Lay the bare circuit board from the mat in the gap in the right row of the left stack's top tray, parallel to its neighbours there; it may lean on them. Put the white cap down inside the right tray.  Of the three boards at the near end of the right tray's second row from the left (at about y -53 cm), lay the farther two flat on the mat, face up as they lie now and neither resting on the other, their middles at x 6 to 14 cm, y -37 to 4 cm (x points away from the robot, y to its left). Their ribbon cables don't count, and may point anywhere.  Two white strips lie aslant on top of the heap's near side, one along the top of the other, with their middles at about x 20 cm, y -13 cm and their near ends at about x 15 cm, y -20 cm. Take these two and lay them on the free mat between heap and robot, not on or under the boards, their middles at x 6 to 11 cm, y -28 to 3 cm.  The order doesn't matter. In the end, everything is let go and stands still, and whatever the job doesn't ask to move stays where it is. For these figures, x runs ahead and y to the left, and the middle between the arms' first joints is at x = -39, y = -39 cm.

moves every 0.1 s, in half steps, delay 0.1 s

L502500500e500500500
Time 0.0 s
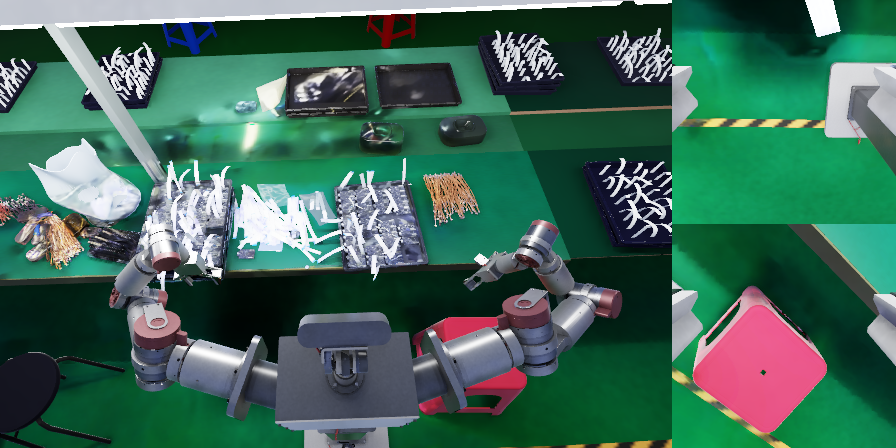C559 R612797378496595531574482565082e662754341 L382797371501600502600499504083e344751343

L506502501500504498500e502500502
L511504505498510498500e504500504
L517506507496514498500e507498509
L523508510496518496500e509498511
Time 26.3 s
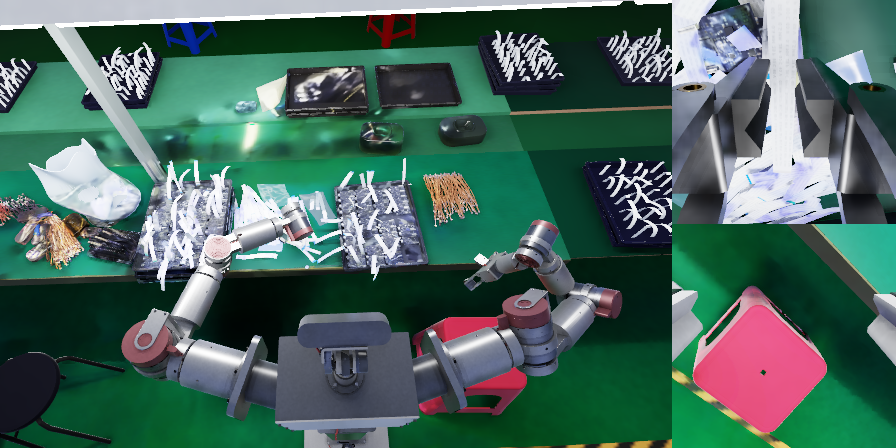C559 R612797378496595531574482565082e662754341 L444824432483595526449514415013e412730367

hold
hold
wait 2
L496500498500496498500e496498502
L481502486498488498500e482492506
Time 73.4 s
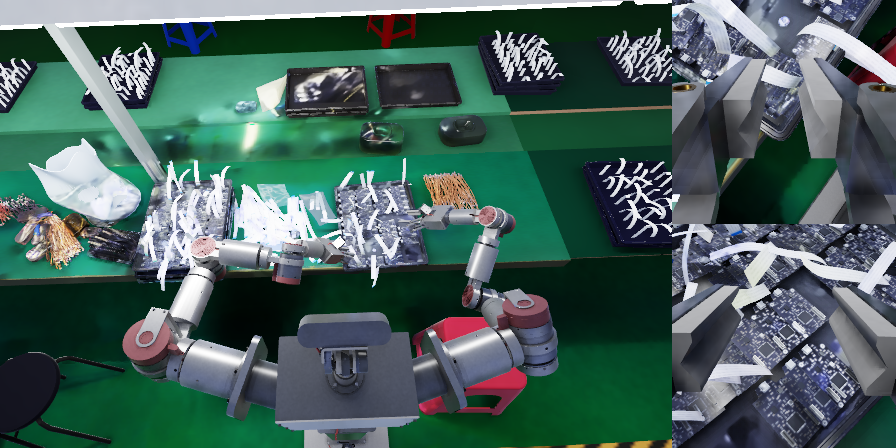C559 R558801438441568544560500580049e602777349 L506799401545581537564500423018e402733369

hold
hold
hold
hold
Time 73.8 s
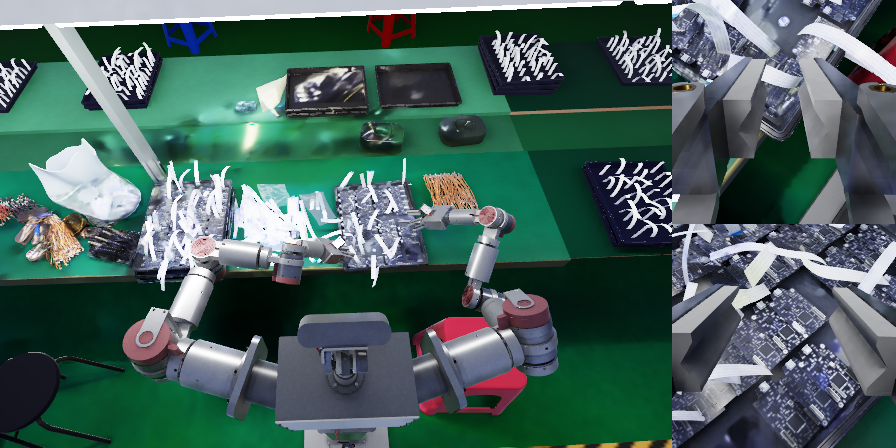C559 R558801438441568544560500580049e602777349 L506799401545581537564500423018e402733369

hold
hold
hold
hold
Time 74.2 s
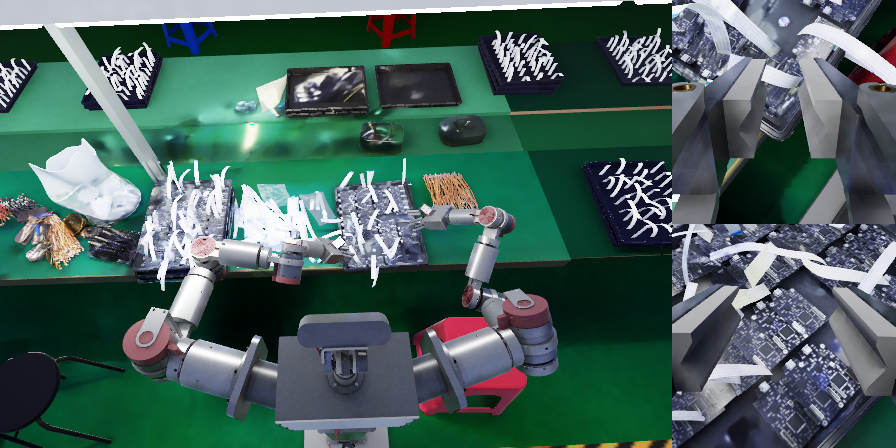C559 R558801438441568544560500580049e602777349 L506799401545581537564500423018e402733369

done
